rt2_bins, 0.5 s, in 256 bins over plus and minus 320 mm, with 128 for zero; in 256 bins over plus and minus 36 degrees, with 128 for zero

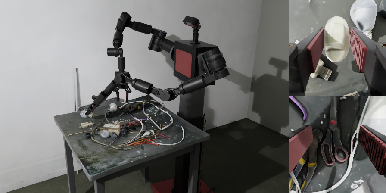R 421 -156 105, 0 1 -100, 80 -61 0, 64. L 683 -81 77, 50 -44 -75, -66 -75 1, 34. Camera 939 1739 850, -32 -88 -34, -94 34 0

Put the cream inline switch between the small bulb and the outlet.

0 128 128 128 128 128 128 58 128 125 127 128 126 127 172
